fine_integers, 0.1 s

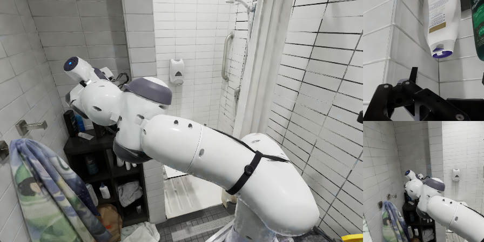R 854 88 296, 50 -54 -68, 74 68 0, 84. Camera -130 345 654, 71 -52 -47, -59 -81 0
85438,8842,29563,9483,21581,-4094,8445

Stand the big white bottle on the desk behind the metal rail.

85429,8840,29556,9491,21591,-4085,8314
